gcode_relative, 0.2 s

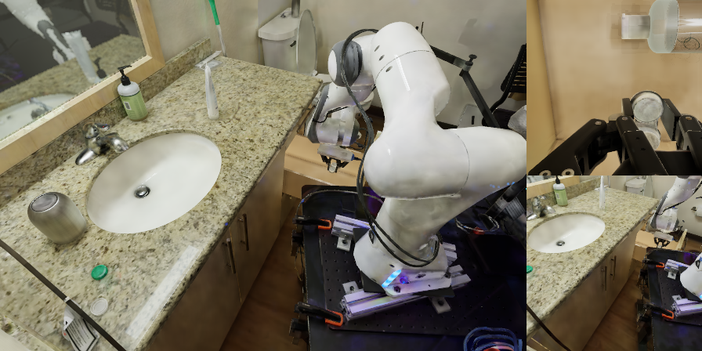R 577 13 -323, -1 -3 -100, 40 92 -3, 33. Camera -356 276 608, 68 4 -73, 6 -100 0

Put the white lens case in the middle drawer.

G91 G1 X-0.3 Y-0.4 Z-17.5 A0.1 B-0.2 C0.1 S0.3
